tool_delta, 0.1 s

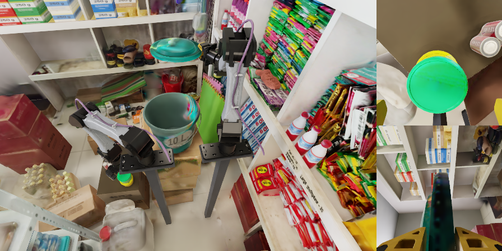R 62 449 920, -62 1 78, -4 100 -5, 21. L -410 992 500, -15 98 12, 51 -2 86, 93. Camera 638, 0 76 65, 100 0 0

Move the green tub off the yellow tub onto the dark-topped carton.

R500502500499500500479 L516495500502505498500
